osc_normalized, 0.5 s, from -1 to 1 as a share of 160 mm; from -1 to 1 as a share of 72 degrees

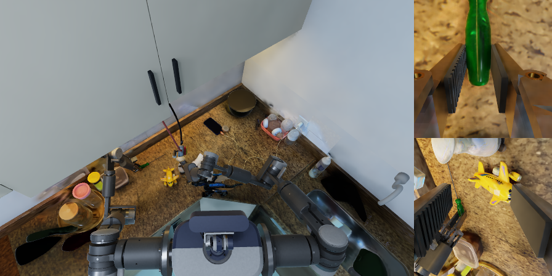R 431 162 202, 41 38 -83, -80 -30 -52, 53. L 537 458 23, 17 -28 -95, -84 -54 0, 22. Camera -87 35 1383, 53 -1 -85, -2 -100 0

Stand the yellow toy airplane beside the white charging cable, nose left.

[-0.085, 0.130, -0.015, -0.044, -0.137, 0.206, -0.78, -0.004, -0.001, -0.008, 0.001, -0.003, 0.000, -0.47]
